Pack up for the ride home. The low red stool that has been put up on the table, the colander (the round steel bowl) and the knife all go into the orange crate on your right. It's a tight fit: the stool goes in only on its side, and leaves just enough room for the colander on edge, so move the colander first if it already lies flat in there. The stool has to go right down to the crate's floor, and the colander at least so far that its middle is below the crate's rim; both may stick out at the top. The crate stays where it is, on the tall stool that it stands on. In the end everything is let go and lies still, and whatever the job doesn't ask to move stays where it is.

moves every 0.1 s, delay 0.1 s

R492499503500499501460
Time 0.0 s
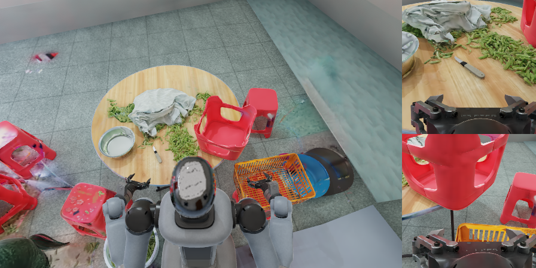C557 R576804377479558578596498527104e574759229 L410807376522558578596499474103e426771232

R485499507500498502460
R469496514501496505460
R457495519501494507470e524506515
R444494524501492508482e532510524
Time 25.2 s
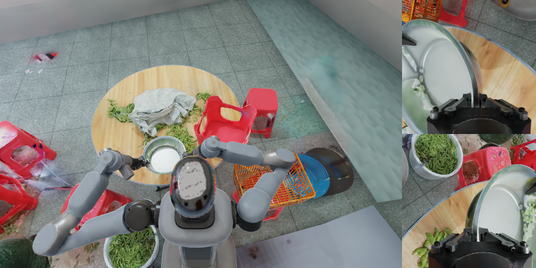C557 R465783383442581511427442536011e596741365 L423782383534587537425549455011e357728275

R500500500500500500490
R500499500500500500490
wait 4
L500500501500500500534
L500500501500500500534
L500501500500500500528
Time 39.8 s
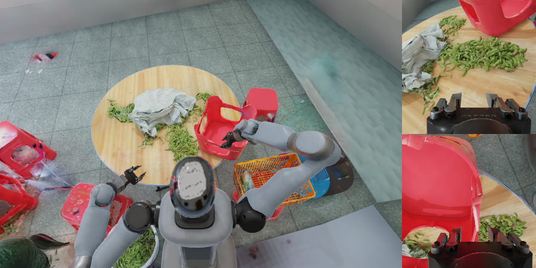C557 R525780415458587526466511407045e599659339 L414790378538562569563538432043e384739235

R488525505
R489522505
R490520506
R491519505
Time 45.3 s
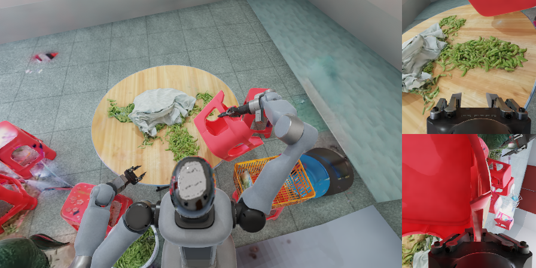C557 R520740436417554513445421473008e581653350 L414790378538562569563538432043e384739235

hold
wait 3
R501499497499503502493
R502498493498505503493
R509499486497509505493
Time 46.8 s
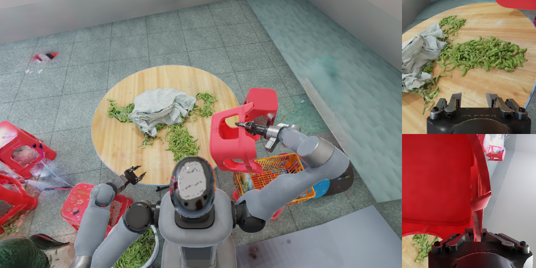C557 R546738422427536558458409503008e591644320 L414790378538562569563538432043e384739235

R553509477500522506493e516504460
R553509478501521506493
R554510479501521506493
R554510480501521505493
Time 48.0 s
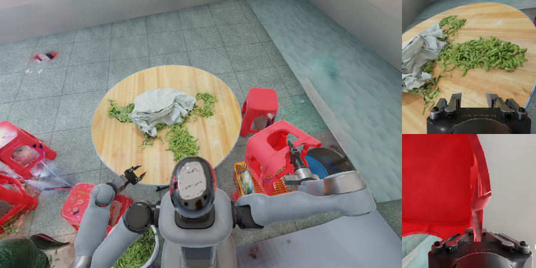C557 R618749400500519598488403519008e604650296 L414790378538562569563538432043e384739235

R543510479503518502493
R532513483502514502493
R524516487502510501493
R511515493501505501493
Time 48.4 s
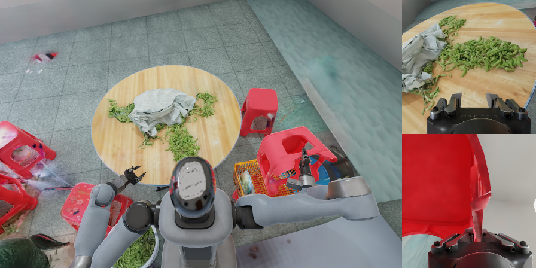C557 R636754392525516596495402518008e609655295 L414790378538562569563538432043e384739235

R503513497
R498507499
R498503499
R497501499
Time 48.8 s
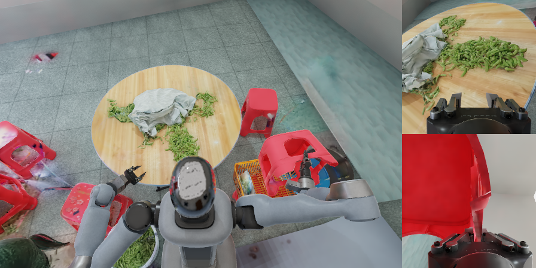C557 R639758391529515595496402517008e613660295 L414790378538562569563538432043e384739235

R496501499
R496501499
R498501499
R498501500
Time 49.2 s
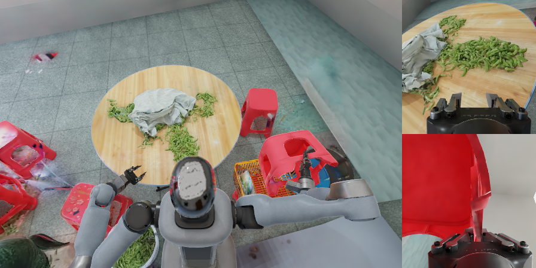C557 R638758391528515595496402517008e613660295 L414790378538562569563538432043e384739235

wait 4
R501506500
R501512499500501500493
R502519497
R503522497
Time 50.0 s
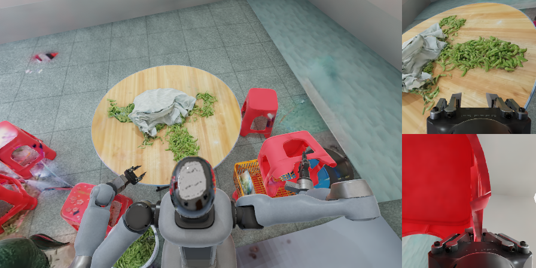C557 R638761391528515595496402517008e615663296 L414790378538562569563538432043e384739235

R503525497500501500493
R502524497
R501529498
R501533500e517534498
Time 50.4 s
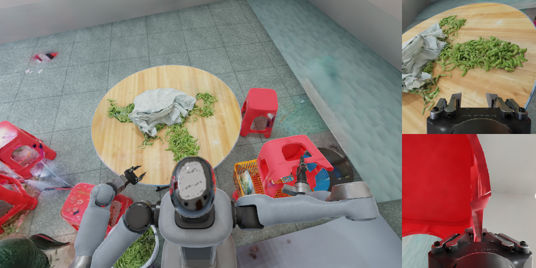C557 R638771390529515595496401517008e622673297 L414790378538562569563538432043e384739235

R502535500e516536497
R502533501
R502532502
R501533502
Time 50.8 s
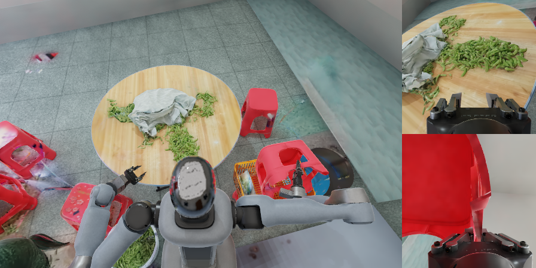C557 R638786390529515594497402517008e628687298 L414790378538562569563538432043e384739235

R501534501499501500493
R501535500
R501535500
R501534500
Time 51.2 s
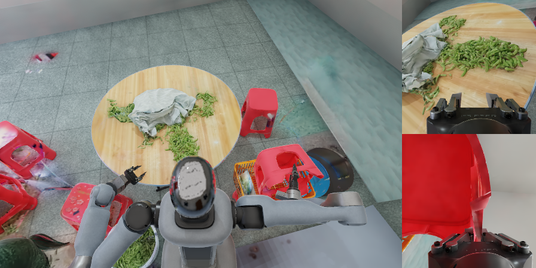C557 R638800390530516594497402518008e631701299 L414790378538562569563538432043e384739235

R501533501
R501534501499500499493
R501531501
R502529500
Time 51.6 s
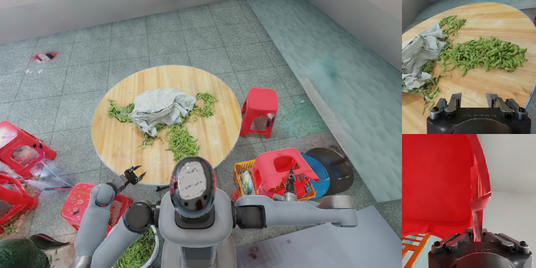C557 R638813391530516594497402518008e633714300 L414790378538562569563538432043e384739235

R501522500
R501518500
R500512501
R500510501
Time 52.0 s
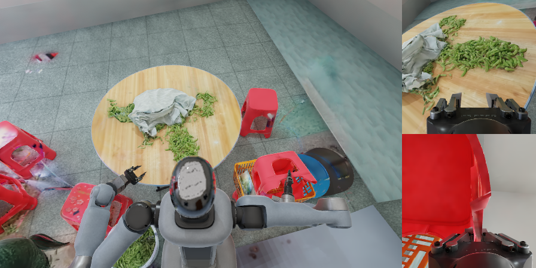C557 R638822390530517594496402519008e632723300 L414790378538562569563538432043e384739235

R500505500
R500502500
R499502500
R499502500
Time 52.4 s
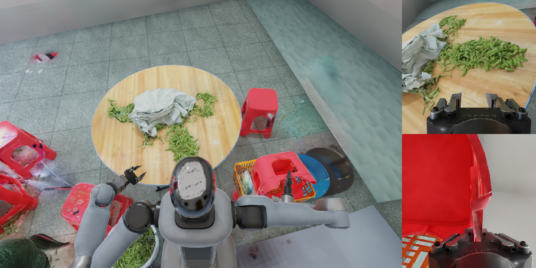C557 R638824391530516594496402518008e632725300 L414790378538562569563538432043e384739235

R499502500
R499502500
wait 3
R500501499499500500533
R500501499499500500533
R500501499499500500526
R500501499499500500509
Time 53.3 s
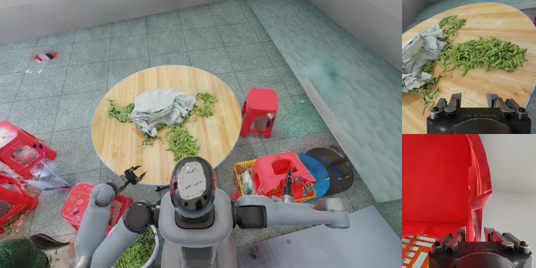C557 R638824391530516594496402518035e632725300 L414790378538562569563538432043e384739235

hold
hold
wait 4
R497499491
R494497482
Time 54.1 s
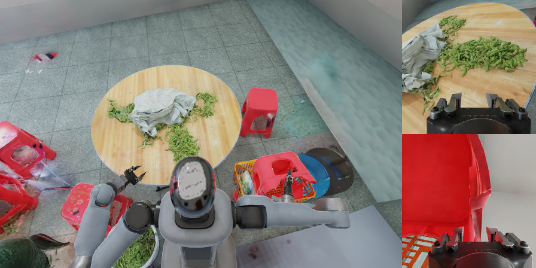C557 R638823391530516594496402518040e632724300 L414790378538562569563538432043e384739235

R490497467
R486496457
R484497454
R485497455
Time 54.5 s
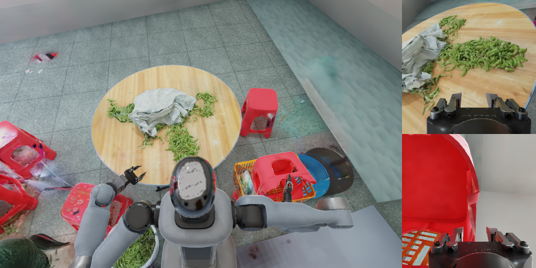C557 R634820378530516594496402518040e632721299 L414790378538562569563538432043e384739235

R489498466
R493500475
R497499488
R499500495e500503492
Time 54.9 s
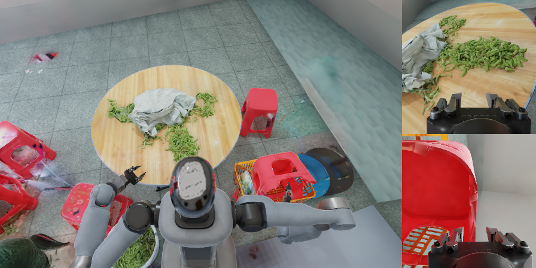C557 R630819366530517594496402519040e632719298 L414790378538562569563538432043e384739235

R500501497
R500502497
R500502498
hold
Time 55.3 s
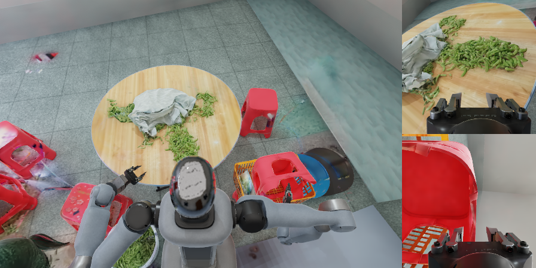C557 R630819365530517594496402519040e632719297 L414790378538562569563538432043e384739235

hold
hold
hold
hold
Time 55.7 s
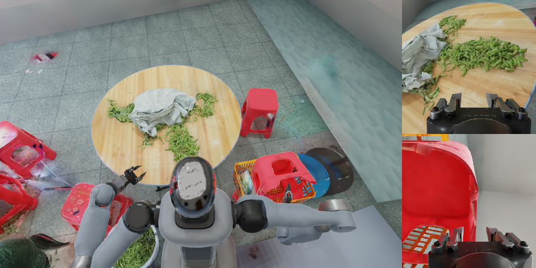C557 R630819365530517594496402519040e632720297 L414790378538562569563538432043e384739235

hold
hold
hold
hold
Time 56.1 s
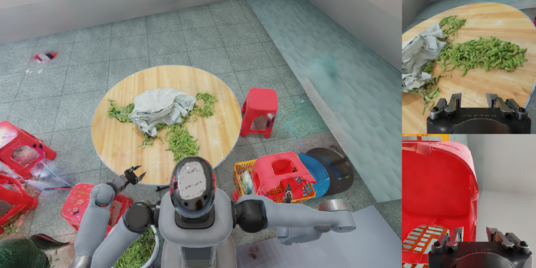C557 R630819365530517594496402519040e632720297 L414790378538562569563538432043e384739235

hold
hold
hold
hold
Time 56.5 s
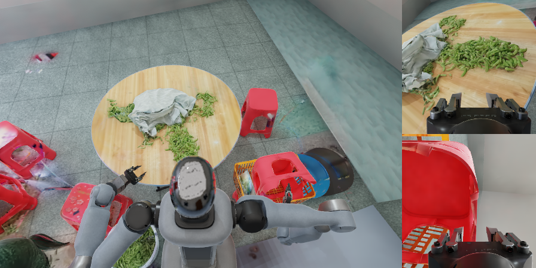C557 R630819365530517594496402519040e632720297 L414790378538562569563538432043e384739235

hold
hold
hold
hold
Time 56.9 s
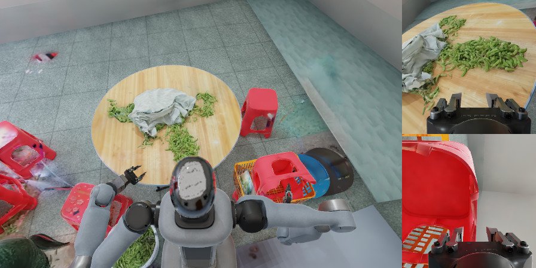C557 R630819365530517594496402519040e632720297 L414790378538562569563538432043e384739235

done
